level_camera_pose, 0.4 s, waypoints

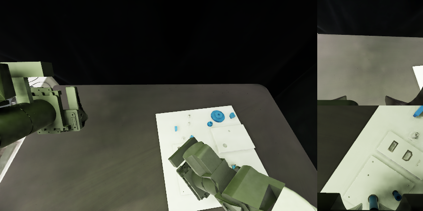R 125 515 36, -22 94 26, 75 -1 66, 30. L -242 330 180, -3 67 74, 100 0 4, 72. Camera 564, 0 83 56, 100 0 0
R531629259478594526575499566030 L439583295497567574600500504072

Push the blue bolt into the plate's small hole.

R531616263478593528577499563030
